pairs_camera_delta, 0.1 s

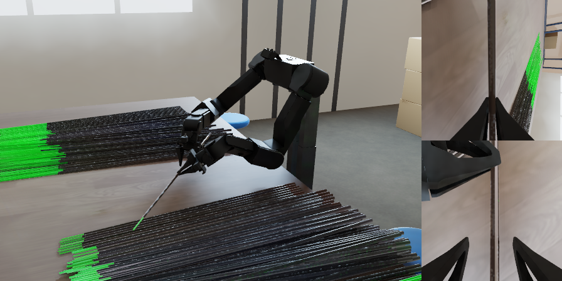R -100 101 1773, -12 98 -16, -97 -8 22, 55. L -121 127 1677, -83 53 15, -55 -82 -14, 8. Camera 805, 0 -94 -34

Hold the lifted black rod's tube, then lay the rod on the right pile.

R: position x=-3 y=+0 z=+1 rotation rx=-0.2 ry=-0.1 rz=-0.3 grip=-35 | L: position x=+0 y=+0 z=+0 grip=-8
